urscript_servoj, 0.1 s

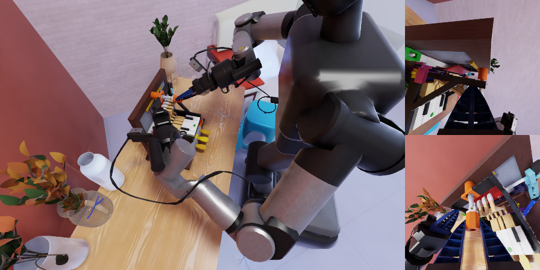R joints -59 -49 65 -140 -4 82 38, 424 -11 316, 83 32 -46, -10 -72 -69, 27. L joints -24 43 -14 -103 91 41 48, 489 64 305, 54 -80 -26, 14 -21 97, 0. Camera 220 458 796, 13 -55 -83, -97 -22 -1
servoj([-1.0306, -0.8612, 1.1416, -2.4472, -0.0781, 1.4383, 0.6545]) # right
rq_move(188) # right
servoj([-0.4205, 0.7482, -0.2439, -1.7899, 1.5909, 0.7160, 0.8299]) # left
rq_move(255) # left

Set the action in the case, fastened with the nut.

servoj([-0.9960, -0.8737, 1.2311, -2.4399, 0.1042, 1.4004, 0.7054]) # right
rq_move(255) # right
